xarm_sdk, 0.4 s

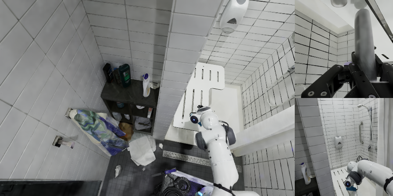R 750 39 -202, 69 -40 -61, 49 87 0, 31. Camera -13 416 1217, 44 13 -89, 29 -96 1
arm.set_servo_cartesian([750.3, 39.0, -201.6, -179.7, 52.7, 150.5])
arm.set_gripper_position(295)

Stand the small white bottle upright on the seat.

arm.set_servo_cartesian([760.7, 36.8, -226.3, -180.0, 53.6, 150.6])
arm.set_gripper_position(0)
